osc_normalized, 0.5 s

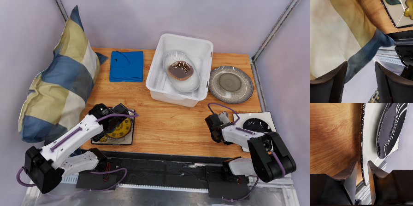R 175 -380 23, 34 -71 -62, 11 -62 77, 23. L 124 349 169, 27 59 -76, -55 -56 -63, 50. Camera -142 33 959, 47 2 -88, 6 -100 1

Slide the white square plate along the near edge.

[0.008, -0.053, -0.014, 0.009, 0.004, -0.001, 1.00, 0.000, 0.000, 0.000, 0.000, 0.000, 0.000, -0.15]
